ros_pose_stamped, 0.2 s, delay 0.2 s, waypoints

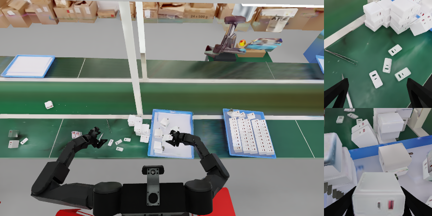R 462 -103 93, 30 80 -53, 94 -34 2, 55. L 444 373 169, 54 -55 -64, -71 -71 1, 82. Camera -116 -16 1338, 57 -3 -82, -2 -100 2
right_pose: {position: {x: 0.4624, y: -0.1027, z: 0.0928}, orientation: {x: -0.712, y: -0.506, z: -0.403, w: 0.273}}
right_gripper: {position: 0.0552}
left_pose: {position: {x: 0.4435, y: 0.3725, z: 0.1686}, orientation: {x: 0.838, y: -0.345, z: 0.389, w: 0.165}}
left_gripper: {position: 0.0815}

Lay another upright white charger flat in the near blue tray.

right_pose: {position: {x: 0.4482, y: -0.1150, z: 0.0493}, orientation: {x: -0.717, y: -0.501, z: -0.396, w: 0.278}}
right_gripper: {position: 0.0520}
left_pose: {position: {x: 0.4436, y: 0.3726, z: 0.1690}, orientation: {x: 0.837, y: -0.346, z: 0.389, w: 0.166}}
left_gripper: {position: 0.0821}
